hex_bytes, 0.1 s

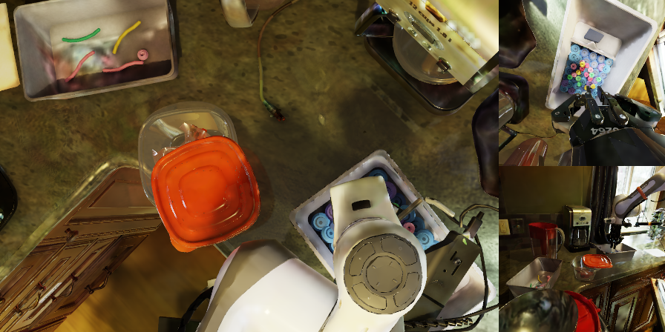R 28 894 -64, 0 100 0, -55 0 -84, 23. Camera 999, -15 99 5, 99 16 0

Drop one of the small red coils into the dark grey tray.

8037F28AF800800800BAB
